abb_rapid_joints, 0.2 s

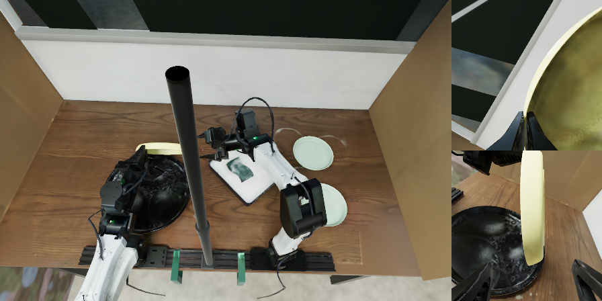R joints 21 92 71 -19 -64 -60, 311 36 271, -2 96 -29, 91 13 39, 67. L joints -4 26 18 17 6 60, 271 214 312, 97 -17 15, 5 -51 -86, 3. Camera -168 -39 987, 55 -1 -84, 2 -100 3
T_ROB_R: MoveAbsJ [21.4,91.8,71.2,-18.9,-63.9,-60.1], vmax, fine, tool0;
T_ROB_R: g_MoveTo 67.1;
T_ROB_L: MoveAbsJ [-3.9,26.0,18.4,16.5,6.1,59.8], vmax, fine, tool0;
T_ROB_L: g_MoveTo 3.2;

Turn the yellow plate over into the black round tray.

T_ROB_R: MoveAbsJ [21.8,91.7,71.1,-19.2,-64.7,-59.9], vmax, fine, tool0;
T_ROB_R: g_MoveTo 67.5;
T_ROB_L: g_MoveTo 0.0;
